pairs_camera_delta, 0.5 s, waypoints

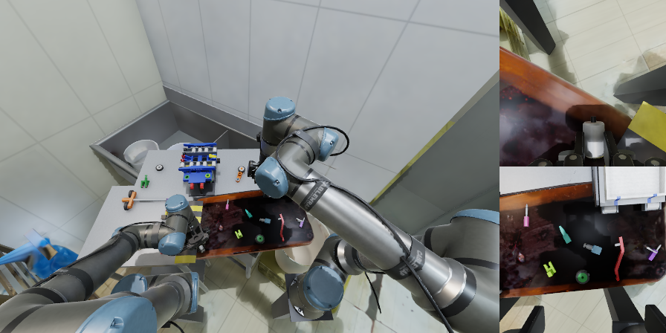R 67 55 722, -1 64 77, 100 -2 3, 88. L -222 367 898, 13 78 61, -81 44 -38, 19. Camera 951, 2 -63 -77

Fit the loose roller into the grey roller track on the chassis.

R: rotation rx=+0.0 ry=+0.1 rz=-0.1 | L: position x=+0 y=-8 z=-10 rotation rx=-0.1 ry=+0.0 rz=-0.1 grip=-19
